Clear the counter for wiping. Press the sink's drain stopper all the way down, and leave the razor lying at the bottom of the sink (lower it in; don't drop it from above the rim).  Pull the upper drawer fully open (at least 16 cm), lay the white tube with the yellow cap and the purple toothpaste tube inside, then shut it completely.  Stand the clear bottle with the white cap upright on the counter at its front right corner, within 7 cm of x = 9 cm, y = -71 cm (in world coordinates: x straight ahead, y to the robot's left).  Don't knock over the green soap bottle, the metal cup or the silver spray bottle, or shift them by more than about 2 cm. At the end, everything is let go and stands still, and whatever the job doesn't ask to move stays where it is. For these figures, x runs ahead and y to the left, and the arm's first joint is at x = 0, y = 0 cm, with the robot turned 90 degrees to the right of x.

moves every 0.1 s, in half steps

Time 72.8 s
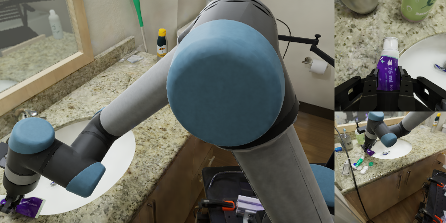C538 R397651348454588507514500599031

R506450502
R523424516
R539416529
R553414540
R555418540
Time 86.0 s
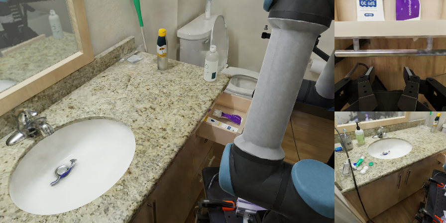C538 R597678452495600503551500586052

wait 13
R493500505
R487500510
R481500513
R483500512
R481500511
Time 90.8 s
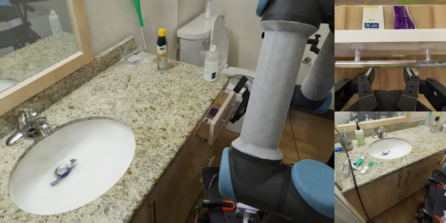C538 R569679469467592519551500586052

R479500514505500509500
R479500514507500511500
R479500514507500511500
R479500514508500509500
R479500514507500508500
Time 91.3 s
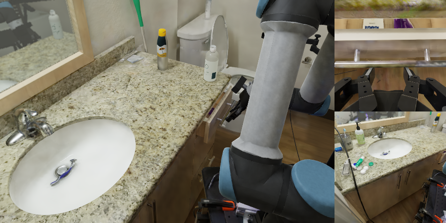C538 R565680471460589524551500586052

R480498512505500509500
R479498514505500509500
R479498514504500508500
R479498514503500505500
R479498514
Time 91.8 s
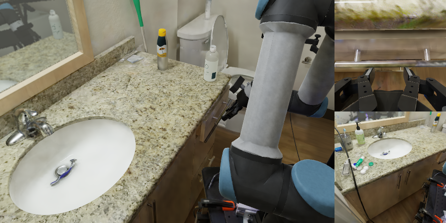C538 R561680473455586526551501586052

R479498514
R477498515
R480498515
R481498513
R486496511
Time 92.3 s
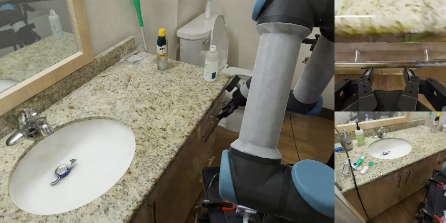C538 R557680476455585526551501586052

R487496510
R491496508
R491498508
R492498507
R492498507
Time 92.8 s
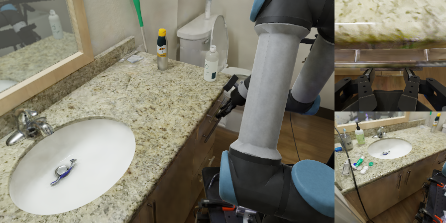C538 R555680477455585526551501586052

R492496507
R492496507
R492496507
R492496507
R492496507
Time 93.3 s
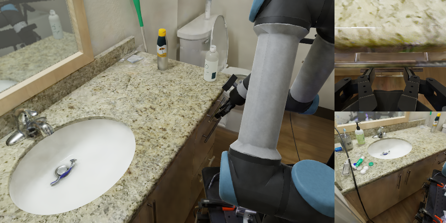C538 R554680477455585526551501586052

R492496507
R492496507
R492496507
R492496507
R492496507
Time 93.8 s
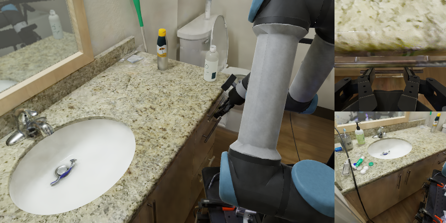C538 R553680478455585526551501586052

R491496508
R491498508
R491496508
R500500500500500500500
R500500500
